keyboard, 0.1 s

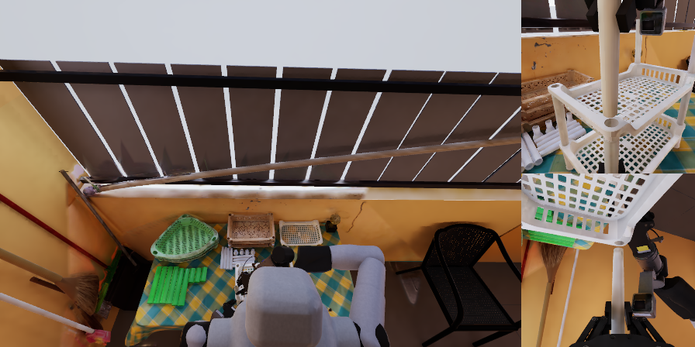R -74 985 266, -70 65 -30, 40 1 -92, 16. L -77 1161 265, 57 26 78, 81 0 -59, 16. Camera 1280, 1 73 68, 100 -2 0

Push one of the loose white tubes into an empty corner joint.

R> f2 s2 x16 L> x16
